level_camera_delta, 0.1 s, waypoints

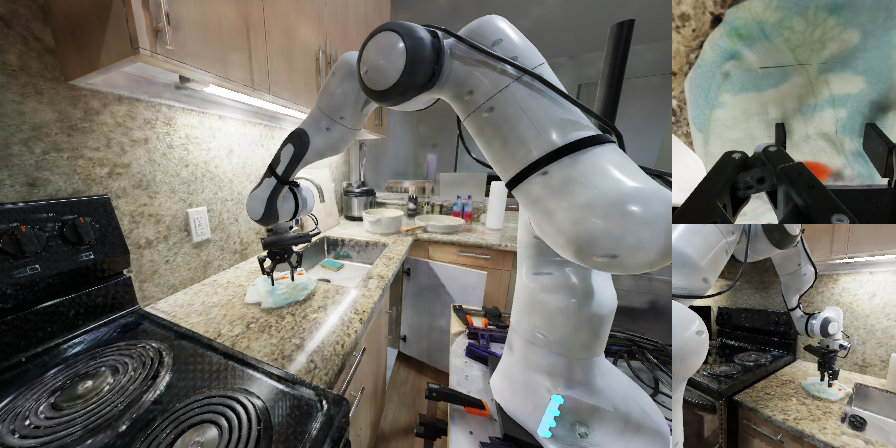R -180 360 711, 0 100 0, -91 0 -41, 58. Camera 392, 0 24 97, 100 2 0

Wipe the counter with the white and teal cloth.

R502506499500500500447
